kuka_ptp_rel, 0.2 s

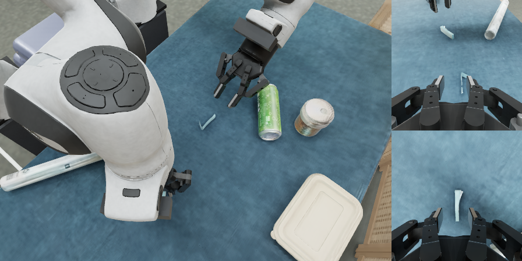R joints 2 15 9 -130 -7 146 23, 534 -151 106, 3 -3 -100, -78 -62 -1, 40. L joints -3 20 6 -131 -69 119 104, 492 120 92, 0 -79 -62, -100 3 -3, 35. Camera 670 -192 599, -30 34 -89, 75 67 0

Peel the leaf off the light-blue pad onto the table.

R: PTP_REL {A1 -0.03, A2 0.24, A3 0.00, A4 0.21, A5 0.01, A6 -0.16, A7 -0.17}
R: GRIP(39.6)
L: PTP_REL {A1 0.02, A2 0.08, A3 -0.06, A4 -0.06, A5 -0.14, A6 0.11, A7 0.33}
L: GRIP(34.9)
